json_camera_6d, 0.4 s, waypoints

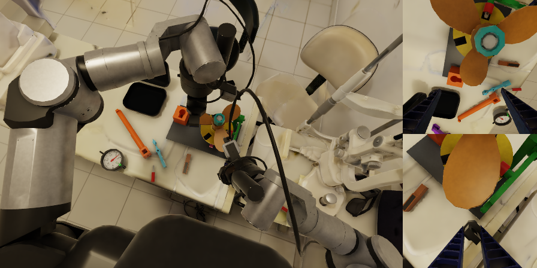R 100 99 719, -20 -19 96, 91 -40 11, 26. L -18 -77 665, -1 34 94, -5 94 -34, 103. Camera 786, 0 -33 -94
{"right": {"position": [0.100, 0.099, 0.719], "rotation": [-0.363, -0.896, -0.256, 0.910, -0.400, 0.110], "gripper": 0.026}, "left": {"position": [-0.018, -0.077, 0.665], "rotation": [0.998, 0.055, -0.011, -0.055, 0.939, -0.339], "gripper": 0.103}}

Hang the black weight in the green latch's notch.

{"right": {"position": [0.097, 0.086, 0.729], "rotation": [-0.375, -0.890, -0.260, 0.904, -0.413, 0.110], "gripper": 0.000}, "left": {"position": [-0.018, -0.077, 0.665], "rotation": [0.999, 0.053, -0.012, -0.054, 0.939, -0.341], "gripper": 0.103}}
